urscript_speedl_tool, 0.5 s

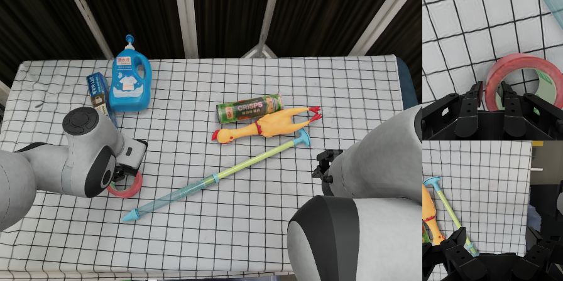R 203 542 87, 1 100 0, 0 0 -100, 85. L -259 820 232, 0 100 0, -28 0 -96, 26. Camera 852, -1 93 36, 100 1 0

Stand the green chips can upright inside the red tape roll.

speedl(in_tool([0.000, 0.000, 0.000, 0.00, 0.00, 0.00]), a=5) # right
rq_move(0) # right
speedl(in_tool([0.057, -0.055, -0.109, -0.01, -0.03, -0.08]), a=5) # left
rq_move(0) # left
